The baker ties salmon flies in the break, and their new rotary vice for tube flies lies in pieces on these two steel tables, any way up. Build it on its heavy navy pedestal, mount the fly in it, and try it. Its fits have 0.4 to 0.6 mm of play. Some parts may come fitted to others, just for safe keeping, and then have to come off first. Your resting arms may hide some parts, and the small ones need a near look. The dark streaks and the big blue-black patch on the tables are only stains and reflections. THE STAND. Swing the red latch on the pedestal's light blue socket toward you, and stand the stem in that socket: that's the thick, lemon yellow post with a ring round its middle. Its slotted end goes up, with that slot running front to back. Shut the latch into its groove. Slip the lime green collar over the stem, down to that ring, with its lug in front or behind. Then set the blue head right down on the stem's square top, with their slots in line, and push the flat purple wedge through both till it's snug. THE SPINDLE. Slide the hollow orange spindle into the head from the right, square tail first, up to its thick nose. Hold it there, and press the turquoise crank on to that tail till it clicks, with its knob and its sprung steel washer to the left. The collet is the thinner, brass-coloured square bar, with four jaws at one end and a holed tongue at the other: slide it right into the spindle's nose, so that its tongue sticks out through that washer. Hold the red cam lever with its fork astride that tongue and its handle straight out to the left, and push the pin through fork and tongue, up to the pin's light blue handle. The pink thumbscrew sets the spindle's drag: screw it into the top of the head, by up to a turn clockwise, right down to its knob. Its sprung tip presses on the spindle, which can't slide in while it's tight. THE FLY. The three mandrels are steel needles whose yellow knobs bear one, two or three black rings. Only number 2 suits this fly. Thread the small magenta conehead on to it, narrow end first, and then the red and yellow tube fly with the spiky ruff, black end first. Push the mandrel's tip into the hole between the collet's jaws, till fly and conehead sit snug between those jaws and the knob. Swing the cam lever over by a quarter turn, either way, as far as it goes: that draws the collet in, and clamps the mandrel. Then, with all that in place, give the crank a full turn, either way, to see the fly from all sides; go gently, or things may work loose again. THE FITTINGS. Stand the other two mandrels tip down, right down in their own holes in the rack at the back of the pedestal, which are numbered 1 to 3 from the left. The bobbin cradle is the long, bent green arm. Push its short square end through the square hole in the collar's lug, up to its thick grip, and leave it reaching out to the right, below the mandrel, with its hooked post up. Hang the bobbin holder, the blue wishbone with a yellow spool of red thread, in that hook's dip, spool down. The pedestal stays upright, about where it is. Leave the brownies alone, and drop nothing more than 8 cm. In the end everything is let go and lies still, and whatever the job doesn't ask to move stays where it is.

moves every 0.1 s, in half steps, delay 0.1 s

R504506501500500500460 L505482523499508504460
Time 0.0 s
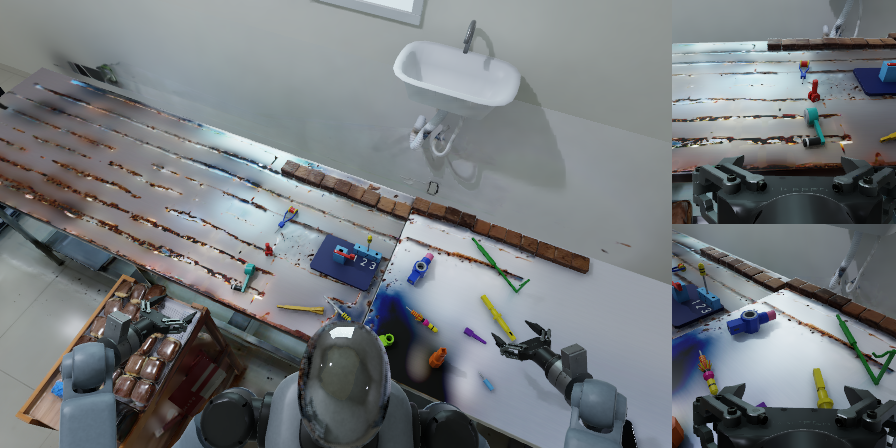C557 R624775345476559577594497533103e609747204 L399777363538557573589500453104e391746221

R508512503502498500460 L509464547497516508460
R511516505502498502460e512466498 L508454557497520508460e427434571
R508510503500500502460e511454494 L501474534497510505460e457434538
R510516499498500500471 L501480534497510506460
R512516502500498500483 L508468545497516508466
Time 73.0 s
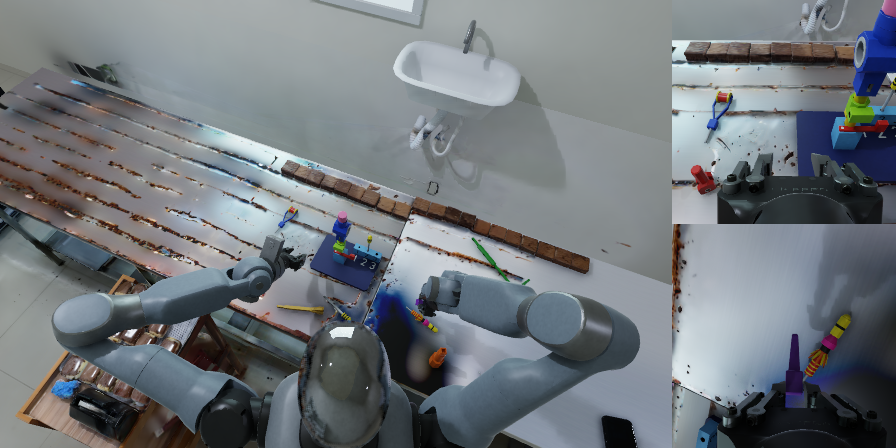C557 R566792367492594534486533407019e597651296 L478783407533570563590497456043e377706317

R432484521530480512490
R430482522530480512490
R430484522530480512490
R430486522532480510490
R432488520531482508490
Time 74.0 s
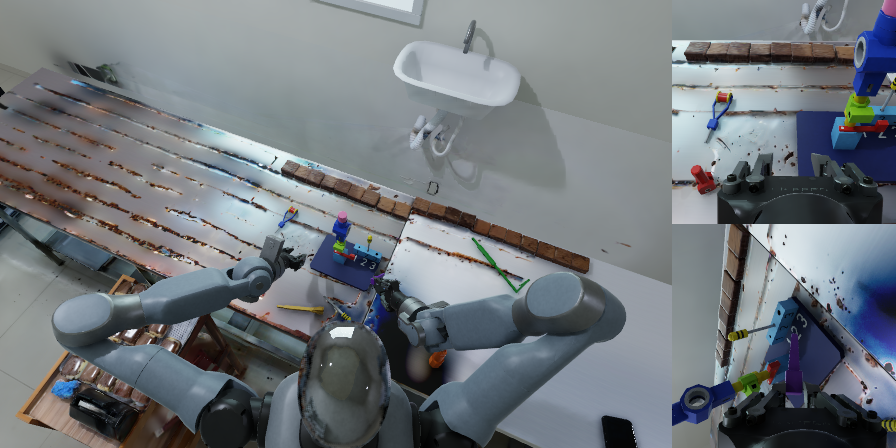C557 R532784381459556572504580440019e604664312 L478783407533570563590497456043e377706317

R435490523535486505490
R433490525535488505490
R433488527535490505490
R431488526535490505490
R437488525535490503490
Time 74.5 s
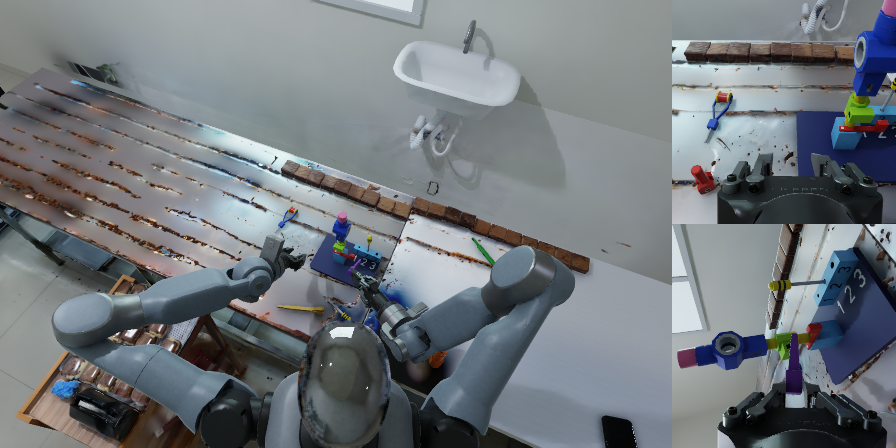C557 R514780388447526581504596472019e599682335 L478783407533570563590497456043e377706317

R460494518522494501490
R468496519518496501490
R466490519521496503490
R466492517518496501490
R474492516516498502490
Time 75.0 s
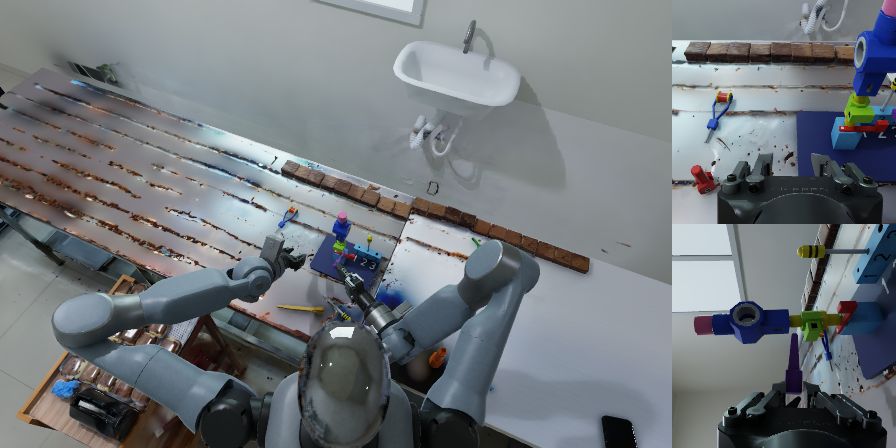C557 R505779391444511582504599489019e593694345 L478783407533570563590497456043e377706317

R482492513512498502490e509534509
R490498514508498501490e516528502
R497496519506500501490
R496496517506500499490
R496496515506500499490
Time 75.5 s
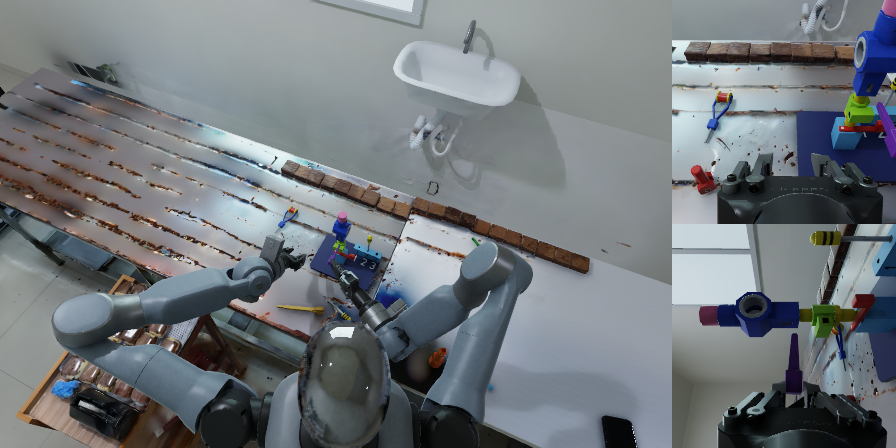C557 R502778394442504582502600497019e594701347 L478783407533570563590497456043e377706317

R494494513506500499490
R494494513506500501490e510516501
R494494513506498501490e514518498
R500498512
R501496508
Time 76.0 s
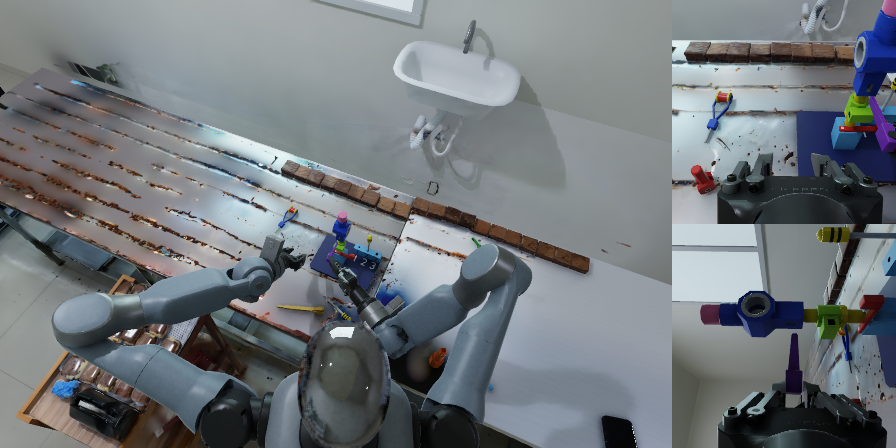C557 R501777397442501581502600500019e594703348 L478783407533570563590497456043e377706317

R501498504
R501498504
R501498504
R501498504
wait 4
R503498506502504498490
R505498509502508498490
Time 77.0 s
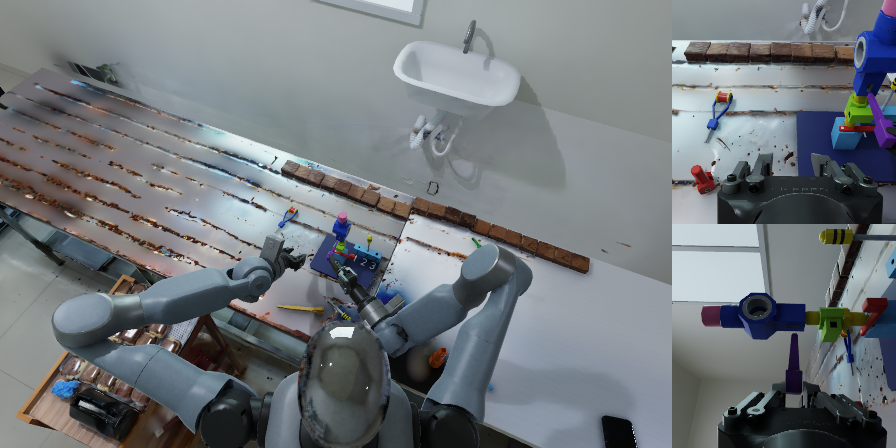C557 R501777397442500581503600501019e595703348 L478783407533570563590497456043e377706317

R503498508
R503500506
R505500507
R505500507
R505500507
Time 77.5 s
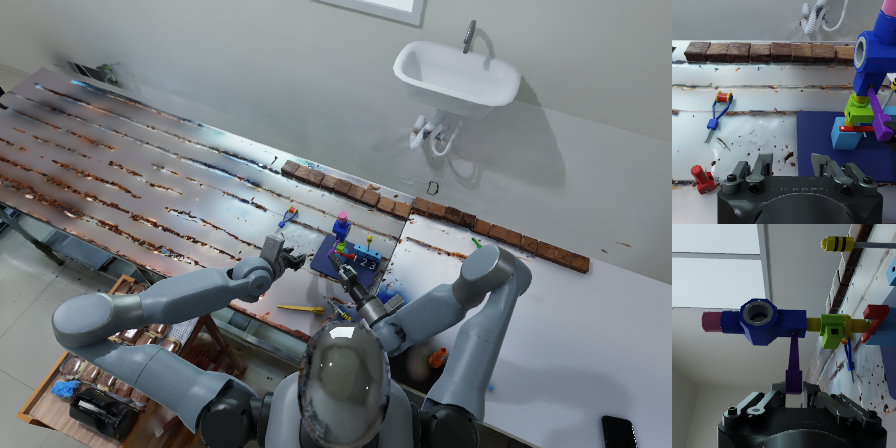C557 R502777399444500583503600502019e595704348 L478783407533570563590497456043e377706317

R505500507
R505500507
R505498507
R503500506
hold
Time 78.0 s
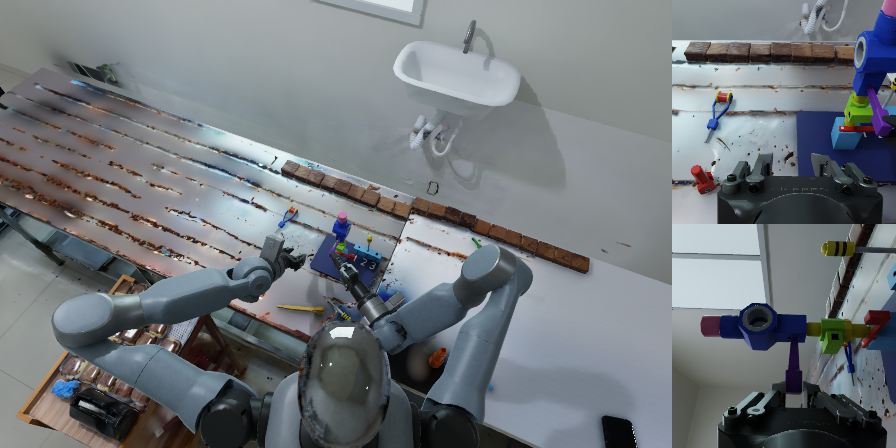C557 R502777401444500583503600502019e595703347 L478783407533570563590497456043e377706317

hold
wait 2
R506500511
R511500519
R511498519
R510498517
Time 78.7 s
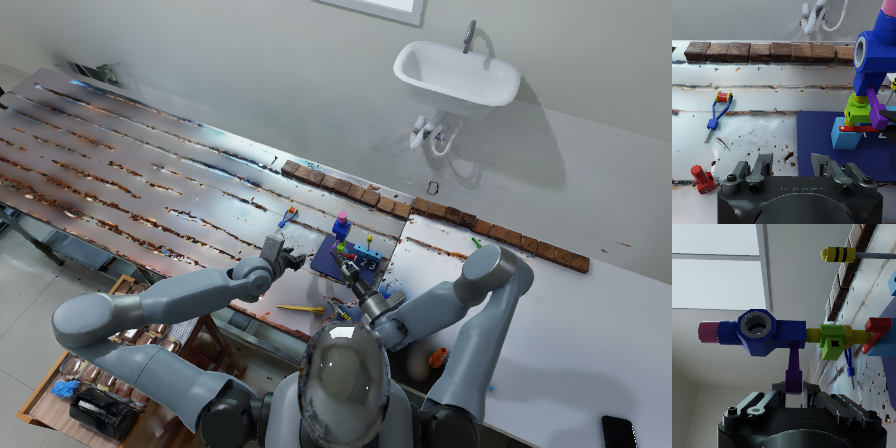C557 R504777403444500583503600501019e595702347 L478783407533570563590497456043e377706317

R508498515
R508498515
R506498511
R508498511
R505498509
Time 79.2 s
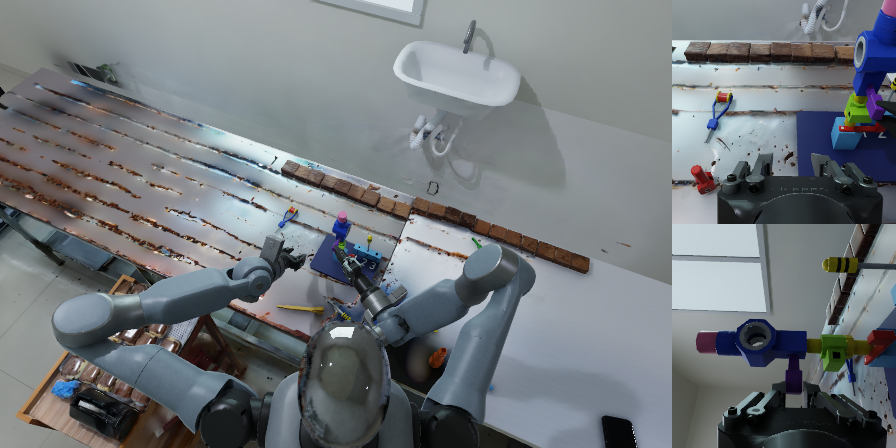C557 R505777406444500583503600502019e595701347 L478783407533570563590497456043e377706317

R505498509
R503500508
R503500510
R503500506
R505500505
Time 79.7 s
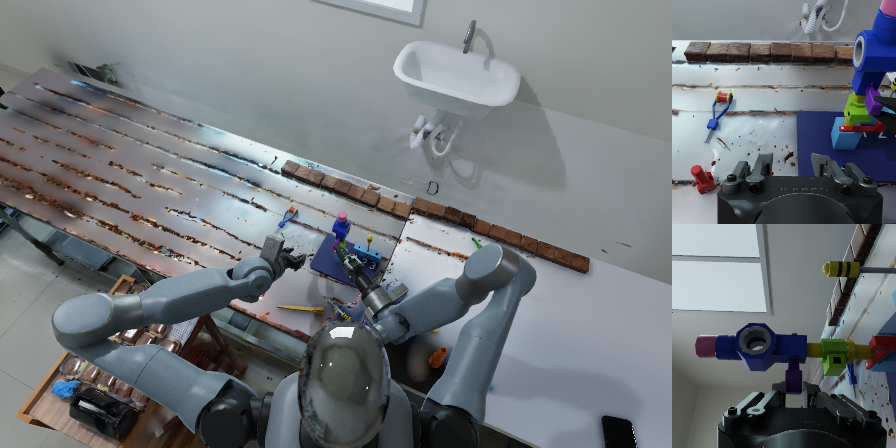C557 R505777407444500583503600502019e595701346 L478783407533570563590497456043e377706317

R505500505
R505500505
R505500505
R505500505
R505500505
R503500504
R503500504
R503500504
R503500504
R503500504
R503500504
R503500504
R503500504
R503500504
R503500504500500498514
R503500504500500498512
R517498475500500500509
R526500442
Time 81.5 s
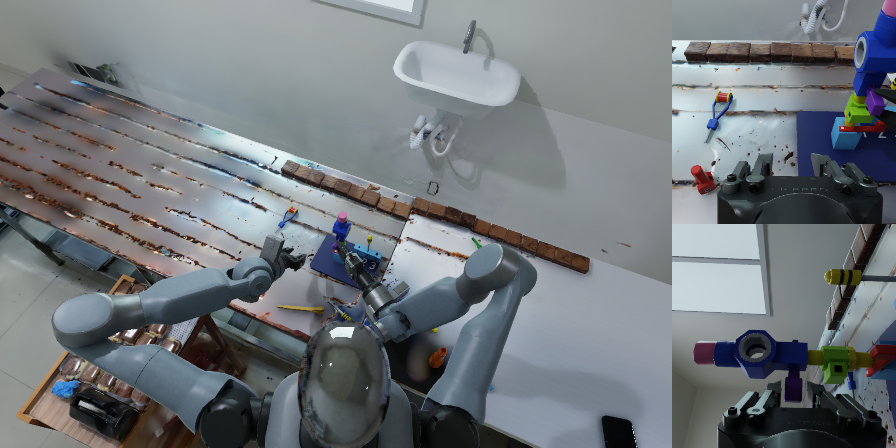C557 R507777408445500583504600502028e596700346 L478783407533570563590497456043e377706317

R521504451
R518492467491502507512
R521478475484506512512e546482465
R524470481474510518509e554470452
R520462487471510522500
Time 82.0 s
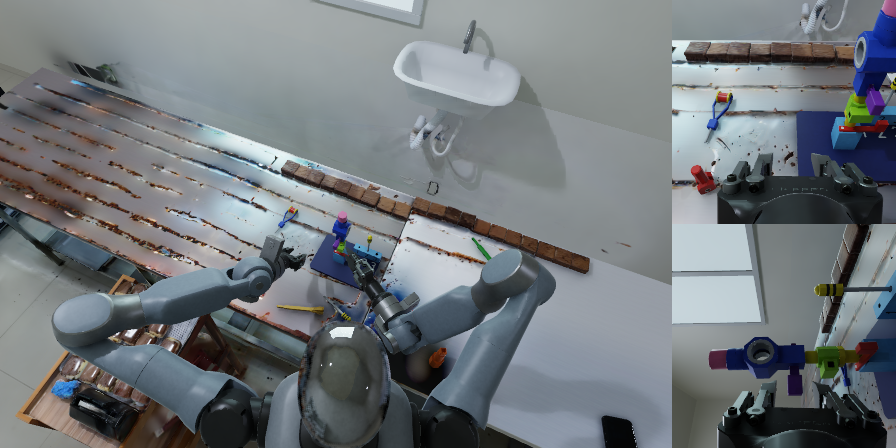C557 R515775400448505586498600493039e604698340 L478783407533570563590497456043e377706317

R517456490473512524500
R519458491473514524500
R515458492473514524500
R515456494475514524500
R513456492477514523500
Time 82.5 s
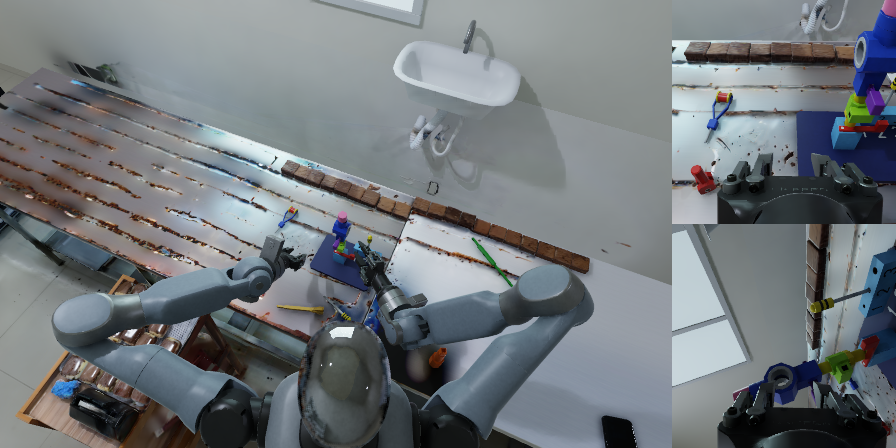C557 R522766400460520590474591468041e617690325 L478783407533570563590497456043e377706317

R515458494477516523500
R513458494477518523500
R514456496479518523500
R510458497481518523500
R510460499481520523500
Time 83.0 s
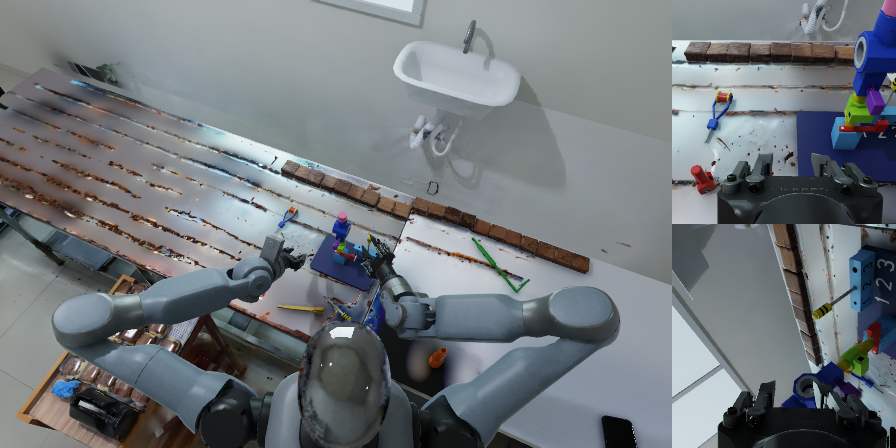C557 R528757400472533590449574457041e623687315 L478783407533570563590497456043e377706317

R506462499483520523500
R506460503485522522500
R505464503485524522500
R501464506485524522500
R495466507487524522500
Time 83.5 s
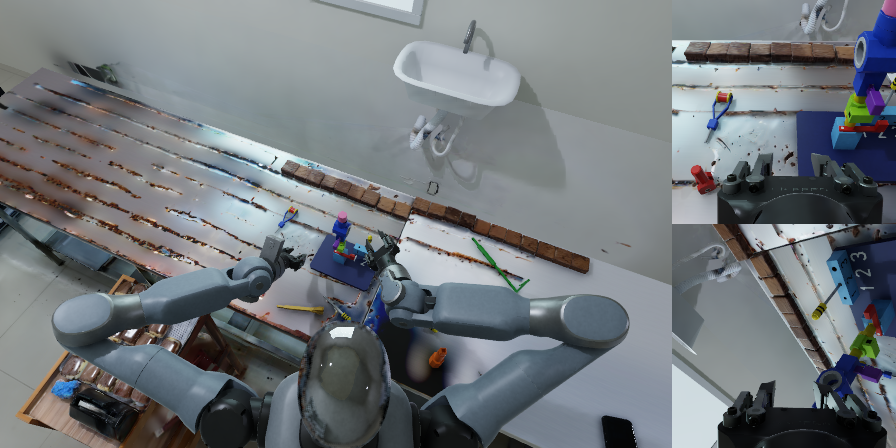C557 R530751400483544588428556459041e623684313 L478783407533570563590497456043e377706317

R493466509489526522500
R487472510489526520500
R486474512489528520500
R480478513489528520500
R476480513491528519500
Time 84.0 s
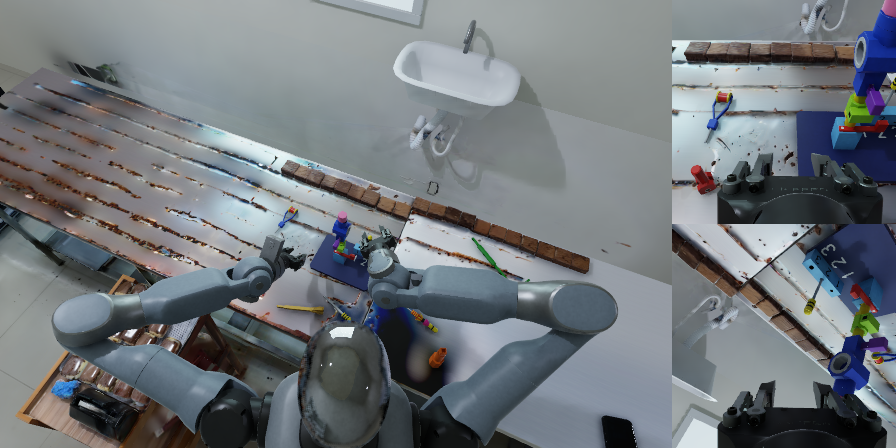C557 R528745402497554584410535474041e614678318 L478783407533570563590497456043e377706317

R468484515491530519500e432458532
R464490515490530517500e421456529
R460486520494532515500
R456490520494532517500
R450496519494532517500
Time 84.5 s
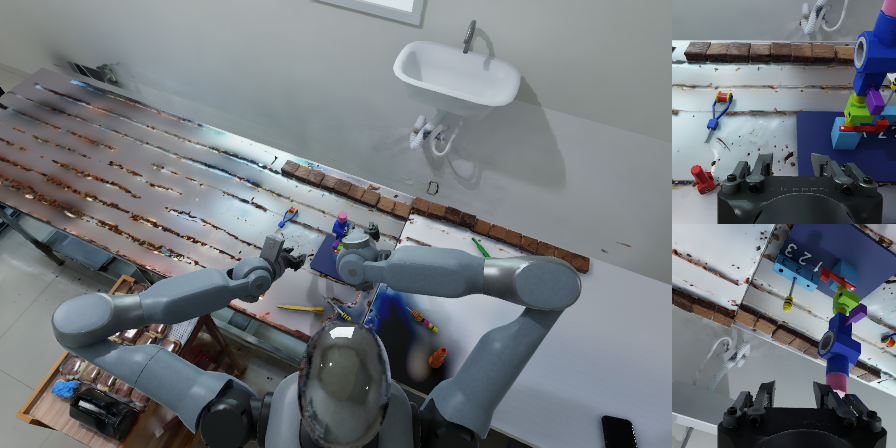C557 R520742406510562578402518499041e597670326 L478783407533570563590497456043e377706317

R454500518494532517500e405464515
R469498512497520510500e430458493
R480488515501518506500
R477498511497520508500
R471502510497518508500
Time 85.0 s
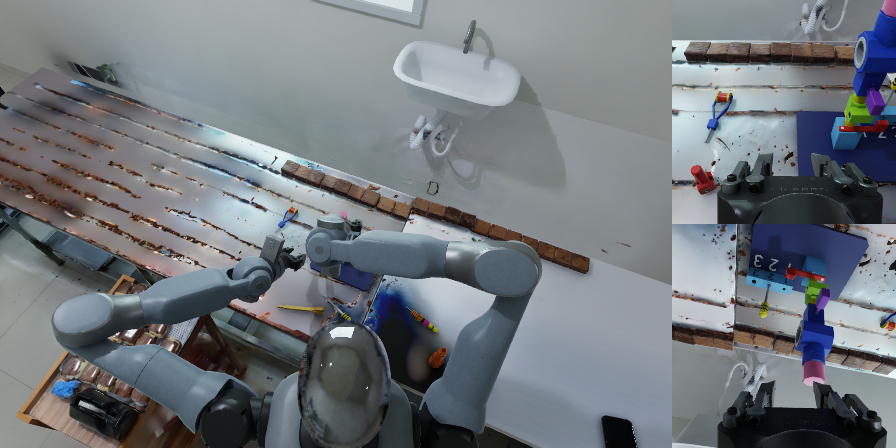C557 R512742410520567571402507521041e580664330 L478783407533570563590497456043e377706317

R481500509499512506500e453480494
R485504508501508504500e458478488
R494498513502508502500
R493504509500508500500
R493506507500506500500
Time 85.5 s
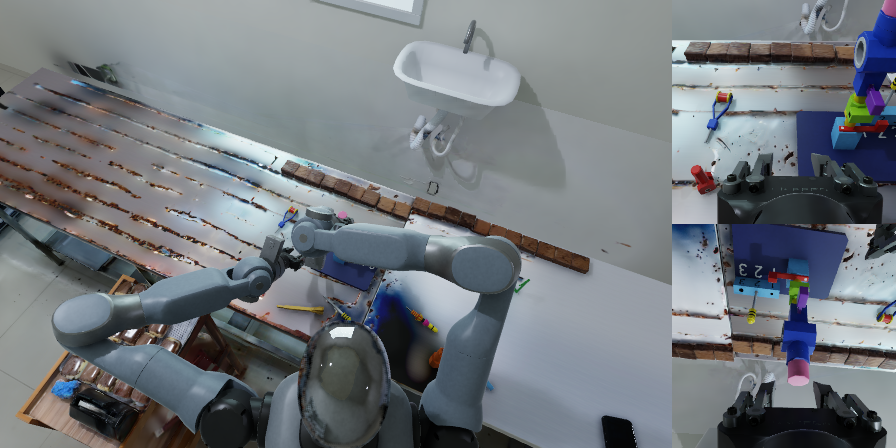C557 R508743412524570568405502531041e571662331 L478783407533570563590497456043e377706317

R493508505500506502500
R495508505500506502500e479494497
R495508505500506502500e477492495
R495500507
R499498504
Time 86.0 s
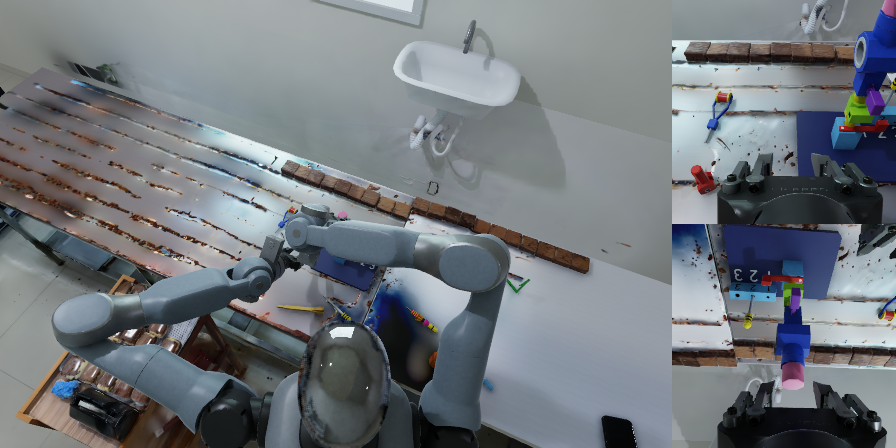C557 R506744414526570566407501537041e567662332 L478783407533570563590497456043e377706317

hold
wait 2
R500510502502498498500
R505518505506498497500
R507522509
R507522509
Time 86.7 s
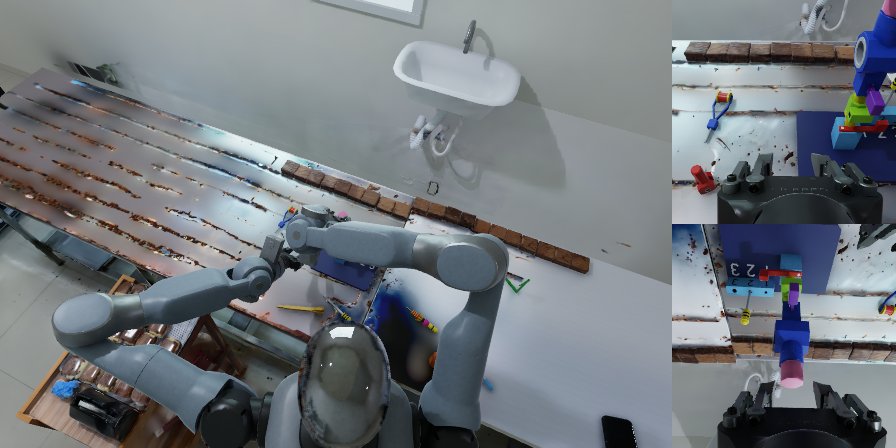C557 R507746415527568568407500536041e566662332 L478783407533570563590497456043e377706317

R503516510
R503512510
R501510508
R503510508
R501510506
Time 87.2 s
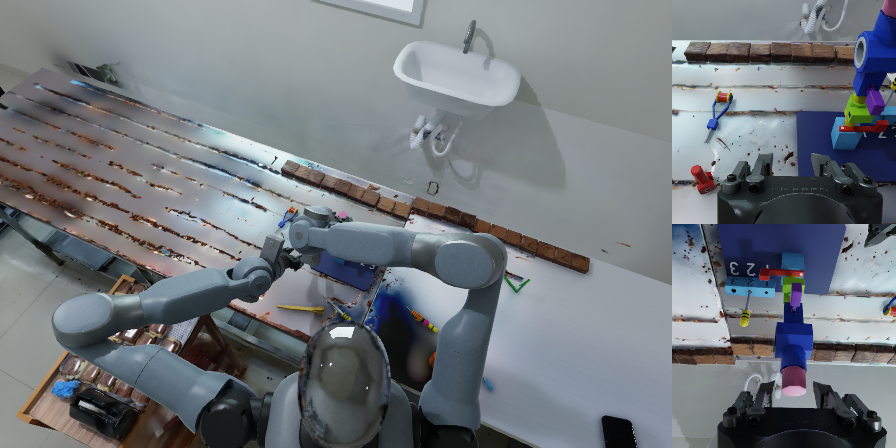C557 R508749418527568568407501536041e566664333 L478783407533570563590497456043e377706317

R503510506
R501508506
R501506504500500500472
R500504502500500500472
R500502500500500500479
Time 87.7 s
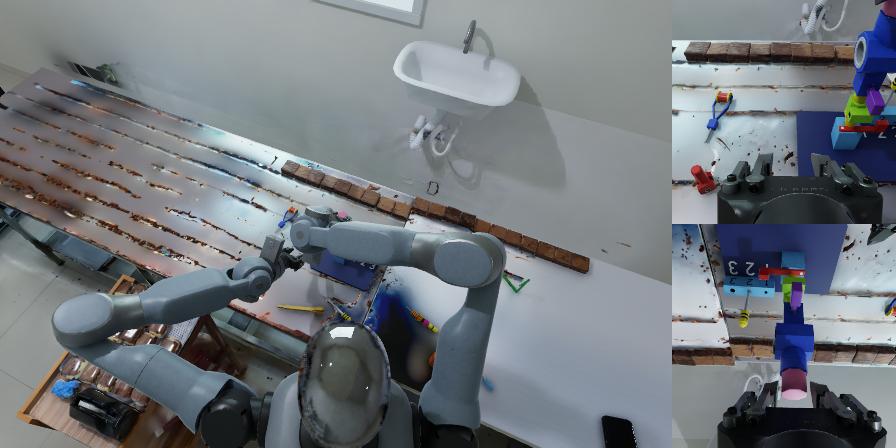C557 R508750419527568568407501536029e567664334 L478783407533570563590497456043e377706317

R500502500500500500488
R500502500500500500488
R500502500500500500488
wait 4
R498500500496484501490
R496500501494470501490
R500500498494466501490
R497500494498464500490
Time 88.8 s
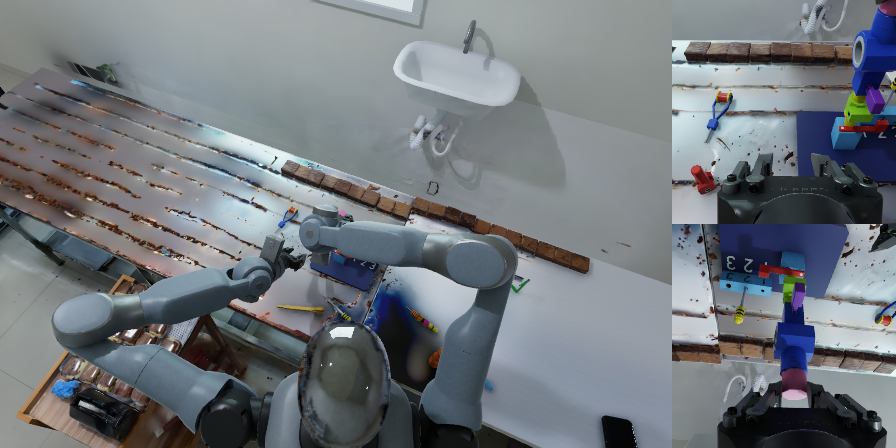C557 R508750419517570569403501523025e573665333 L478783407533570563590497456043e377706317

R497500494500464500490e576520494
R499500494500464500490e576526494
R497500496498464500490
R499498496498464500490
R499498496500466500490
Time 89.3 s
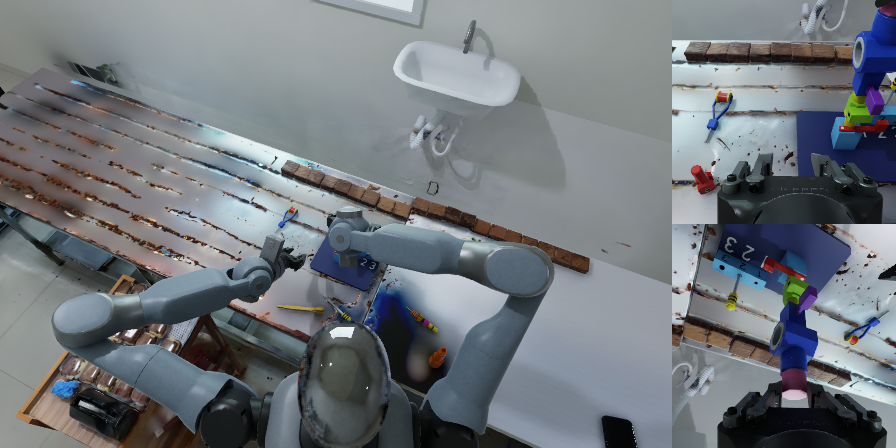C557 R507750418491571570401501486025e591669330 L478783407533570563590497456043e377706317

R501498496500466500490
R499500496500464500490
R502500498500466500490
R502500498500466500490
R502498500500466500490
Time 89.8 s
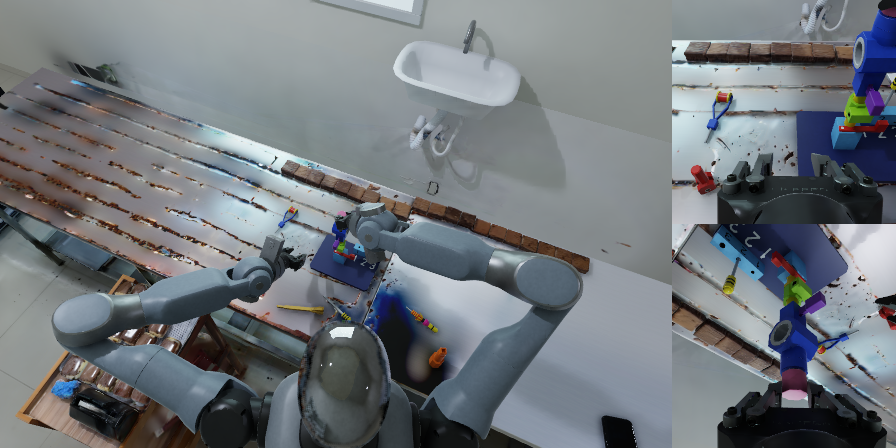C557 R507750417471570565409502458025e603674326 L478783407533570563590497456043e377706317

R504498501498468500490
R502498502498468500490
R502498502500466500490
R504498501500466500490e509500491
R504498501498468500490e499488490
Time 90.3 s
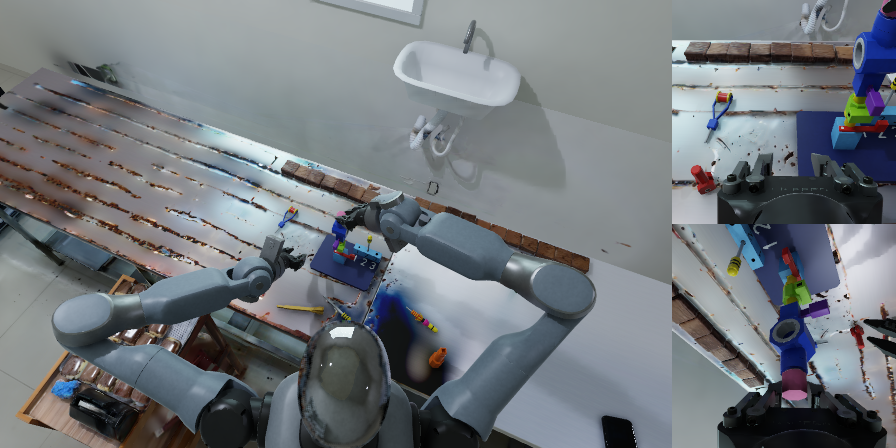C557 R506750416452571552428501431025e610679324 L478783407533570563590497456043e377706317

R506498501500466500490
R504498501500466500490
R504498501500468500490e483490506
R503498504500468500490e473482510
R505498503500466498490
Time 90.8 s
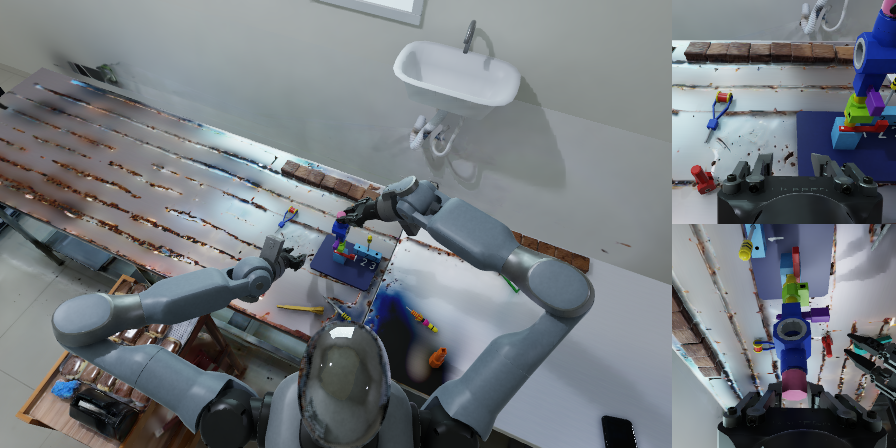C557 R507750415438570534453501412025e609679325 L478783407533570563590497456043e377706317

R505498503500466498490
R503498504500466500490
R503498504500466500490
R503498504500468500490
R503498504500468500490
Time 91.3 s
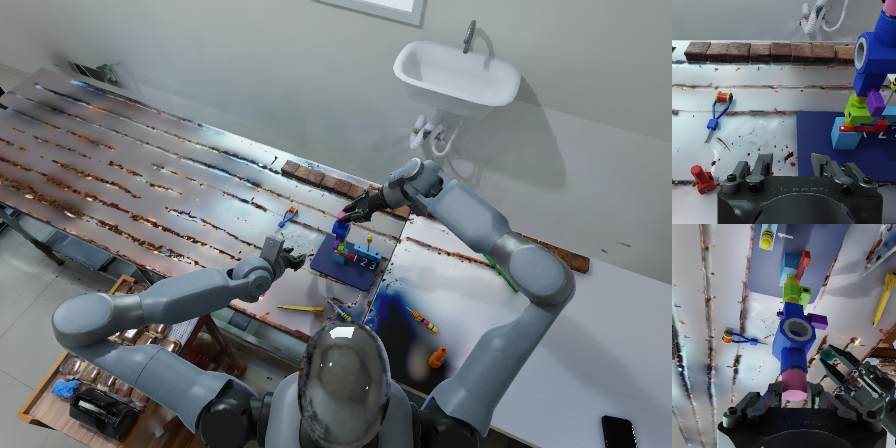C557 R507750415431571512485501401025e602680331 L478783407533570563590497456043e377706317

R503498504500466500490
R503498504500466500490
R503498506500466500490
R503498506500466500490
R503498506502466500490
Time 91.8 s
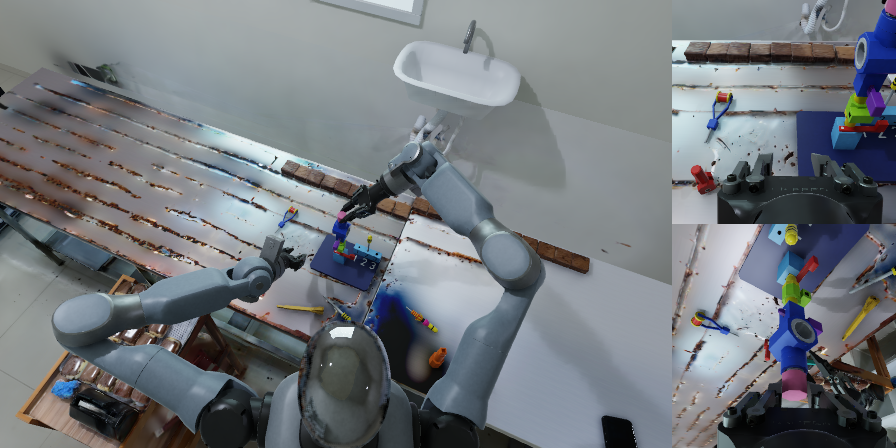C557 R508750414430571488517500401025e593685341 L478783407533570563590497456043e377706317

R503498506502482500490
R501498508
R503498504
hold
hold
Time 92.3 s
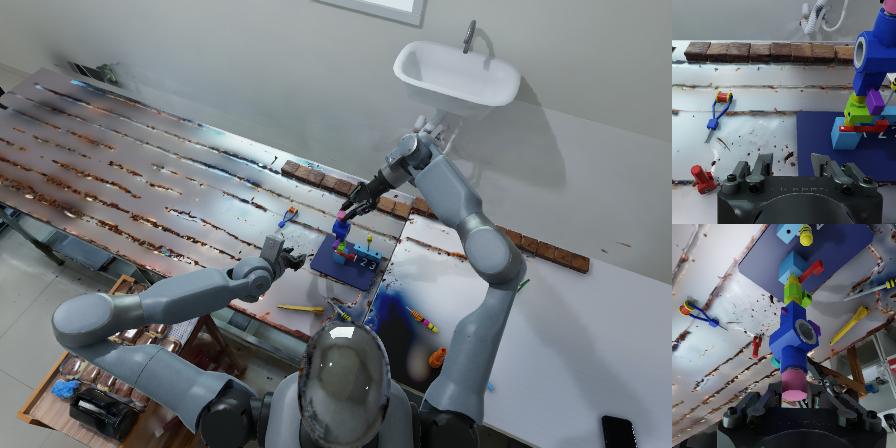C557 R508749415432571481528501404025e587688345 L478783407533570563590497456043e377706317

hold
R500498502500500498514
R500498502500500500512
R498498502500500500509
R500500500
hold
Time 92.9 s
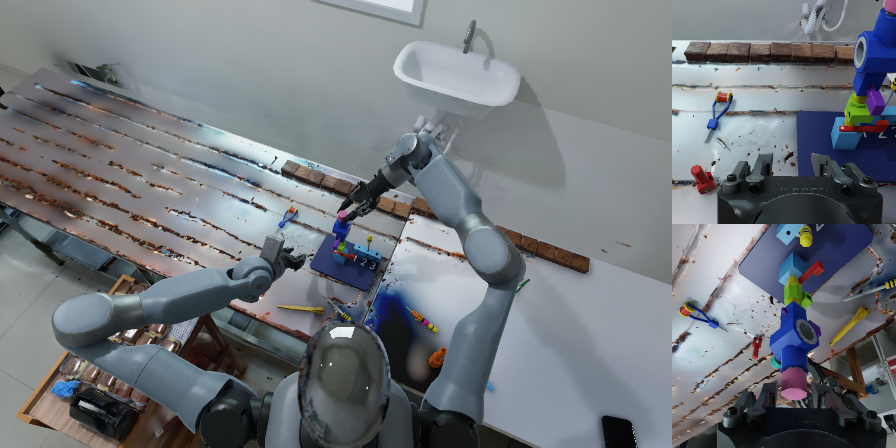C557 R509749415433571481528501404036e588688345 L478783407533570563590497456043e377706317

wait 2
R498500500500510502500
R498502500500518502500
R501500496500522500500
R497502494500522500500
R499500494500526502500
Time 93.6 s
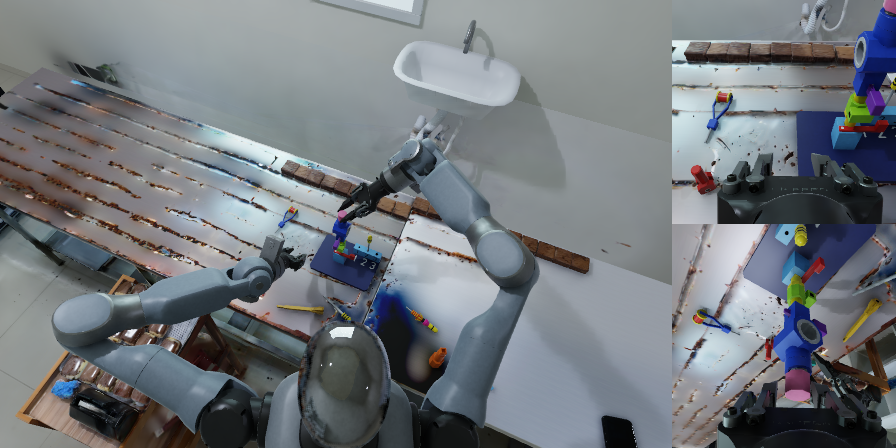C557 R508749416429571493512502401036e594685340 L478783407533570563590497456043e377706317

R499502494500530500500
R501502494500532500500
R497500492500534500500
R499502492498534500500
R497502490498532500500
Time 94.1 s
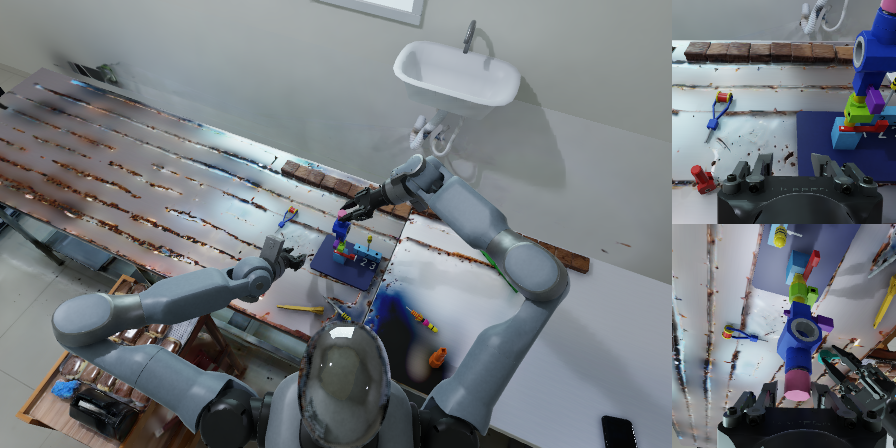C557 R508750417430570513483502401036e603680332 L478783407533570563590497456043e377706317

R499502492500532500500
R499500492500532498500e516478468
R497498492500532498500e508476471
R499500494500534498500
R499502492500518500477
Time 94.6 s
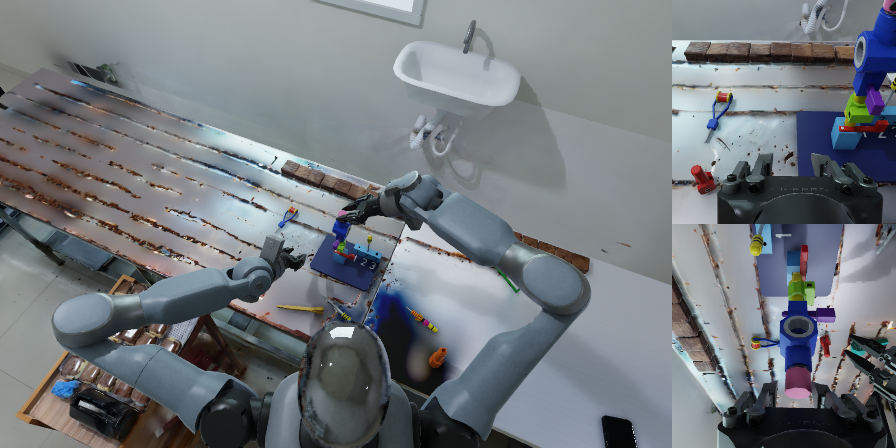C557 R508749417438570535453502412036e607677325 L478783407533570563590497456043e377706317

R497502490500502500477
R500498498502500500483
R500498500500500500487
R500498498500500500487
R500498500500500500487
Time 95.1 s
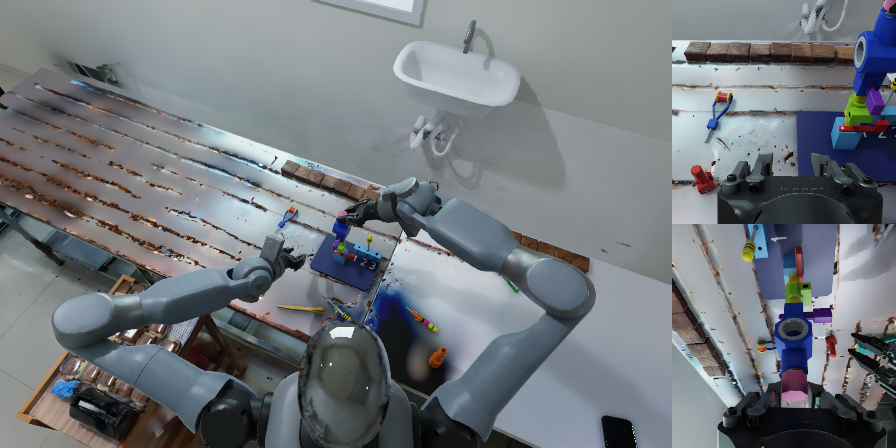C557 R507750416439570538449502414026e608676323 L478783407533570563590497456043e377706317

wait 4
R500500498500486498490
R500500498500474498490
R501500504500470500490
R501500504500470500490
R501500504498472500490e473502524
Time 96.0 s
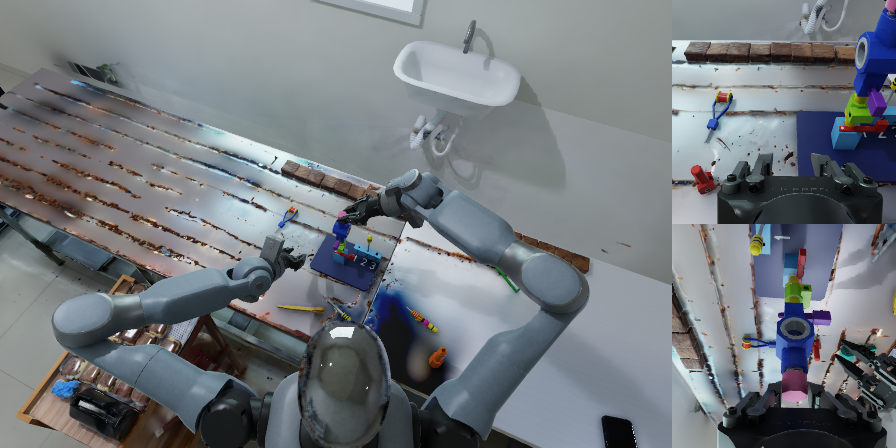C557 R507750415434571526466503406026e606677326 L478783407533570563590497456043e377706317

R501500504498472500490
R503500504500470500490
R503500504500470500490
R503502504500470500490
R503502504500470500490
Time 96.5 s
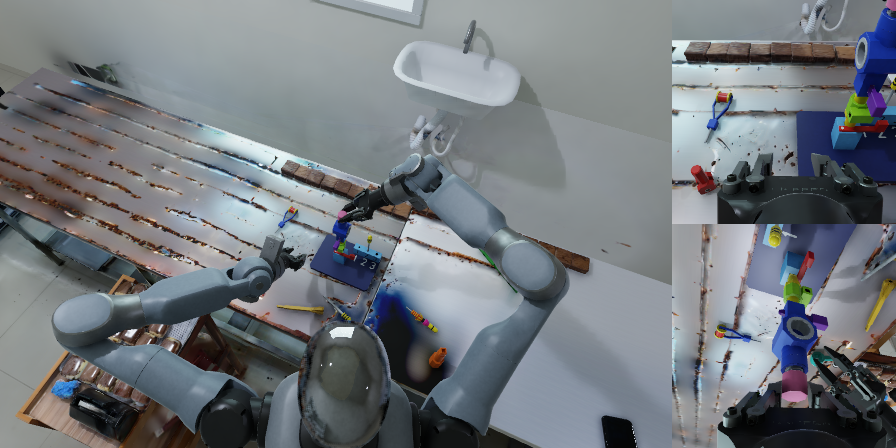C557 R508749414430571506494502400026e600679333 L478783407533570563590497456043e377706317

R503502506500484500490
R501502506
hold
hold
hold
R500502500500500500514
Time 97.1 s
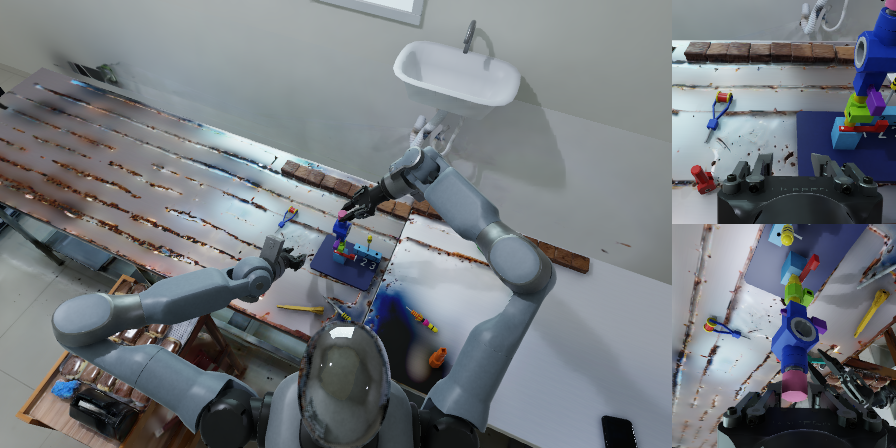C557 R508749415429571499503502400026e596681336 L478783407533570563590497456043e377706317

R500502500500500500514
R516486500500500500511 L524502483500510498500
R530468500 L549504463501520496500
R539456505 L558506452501524496500
R534468499501502504511 L558508452501526496500
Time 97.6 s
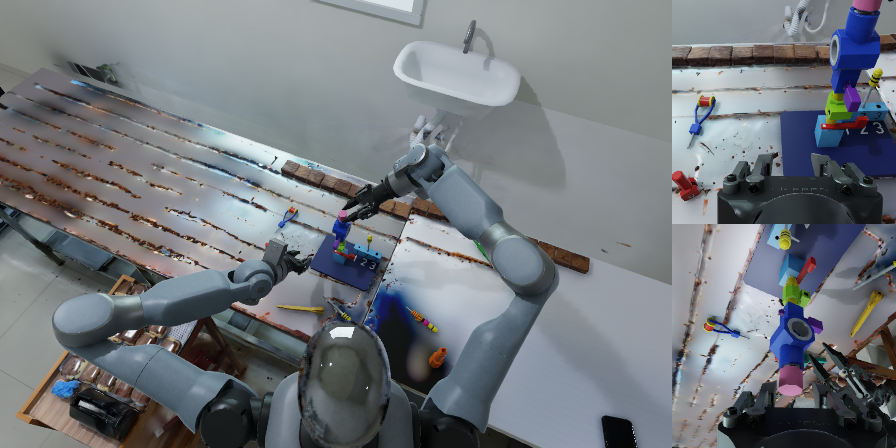C557 R511746415429571498504502400038e598680335 L485783403540569561586496448043e377707317

R529482492497504506511 L558506454501526496500
R524486485495504507508 L558508452501524496500
R520490473493506511500 L560508449501524496500
R521494463492508517500 L562508449501526496500
R523500459490510517500 L560508451501526496500
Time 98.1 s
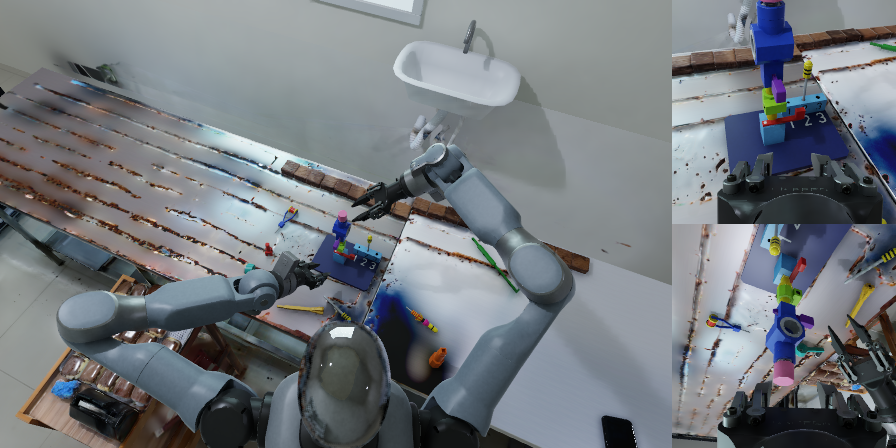C557 R518741411424565500500499400048e605681330 L500784391555566552572494431043e378707319

R518500457488508518500 L558508452499526496500
R516498457490508517500 L558508452499526494500
R519502459490508517500 L558506454501524494500
R518500457491508519500 L558506454501524496500
R519500459491508519500 L560504451501526496500
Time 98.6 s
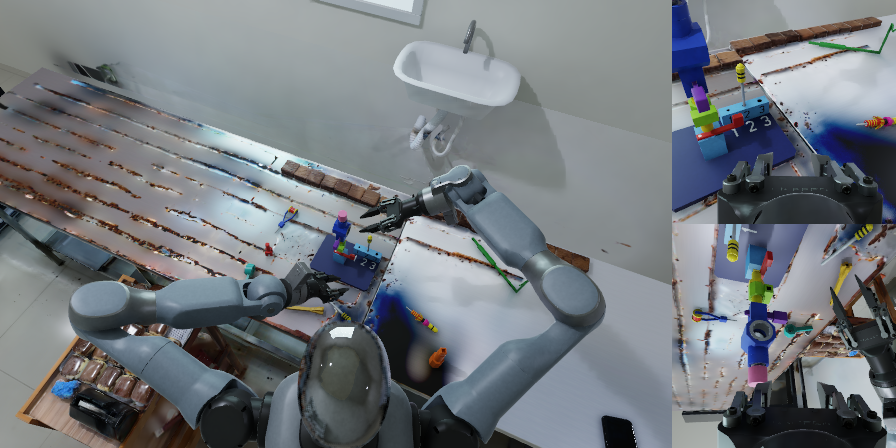C557 R523741402415552501492490401048e618686320 L515786379568562538554492416043e381707325

R519502459488508518500 L558504454503526495500
R519500459488508518500 L556506456503524495500
R519500459490510517500 L558506456501524496500
R519500459490510517500 L558504456501526494500
R516500457491508519500 L557504458501524494500
